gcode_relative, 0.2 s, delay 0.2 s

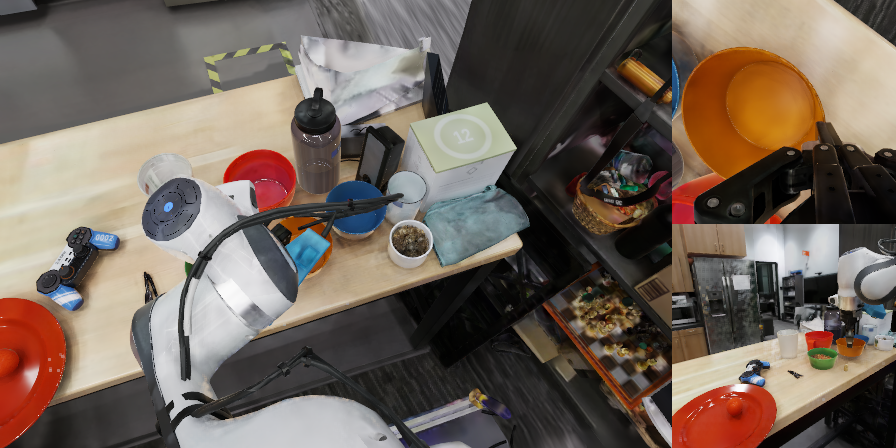R 388 51 78, 12 -24 -96, -52 81 -26, 1. Camera 96 49 773, 43 -16 -89, -33 -94 1

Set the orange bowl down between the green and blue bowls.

G91 G1 X0.0 Y0.5 Z-1.7 A0.1 B0.0 C0.0 S0.0
